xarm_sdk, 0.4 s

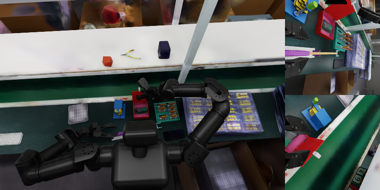R 451 -15 219, 42 42 -81, 70 -71 -1, 45. L 222 177 116, 19 -84 -50, -98 -22 0, 49. Camera -108 -19 1274, 47 -1 -89, -6 -100 -2
right.set_servo_cartesian([450.8, -14.7, 219.0, -179.2, -36.3, 43.9])
right.set_gripper_position(351)
left.set_servo_cartesian([222.4, 176.7, 116.4, -179.4, -60.0, -77.9])
left.set_gripper_position(387)

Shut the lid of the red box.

right.set_servo_cartesian([482.3, -11.0, 229.5, -179.6, -36.1, 13.9])
right.set_gripper_position(344)
left.set_servo_cartesian([210.9, 155.7, 79.7, -180.5, -56.8, -80.3])
left.set_gripper_position(396)
